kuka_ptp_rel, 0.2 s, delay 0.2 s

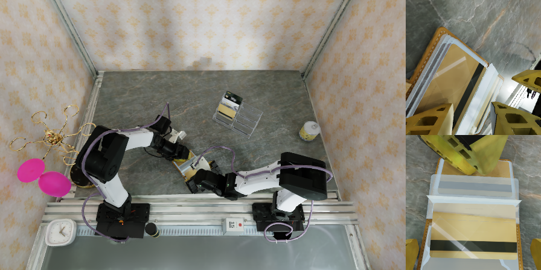R joints 76 90 32 8 26 27, 155 14 32, 56 45 -69, 63 -77 1, 92. L joints -21 98 45 -22 46 -17, 218 62 34, -15 -72 -68, -15 -66 74, 27. Camera -189 15 960, 49 -2 -87, -1 -100 2

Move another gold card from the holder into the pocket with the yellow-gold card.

R: PTP_REL {A1 0.09, A2 -0.08, A3 -0.04, A4 -0.07, A5 0.05, A6 0.08}
R: GRIP(92.8)
L: PTP_REL {A1 -0.08, A2 -0.20, A3 -0.14, A4 0.28, A5 -0.11, A6 -0.08}
L: GRIP(27.9)
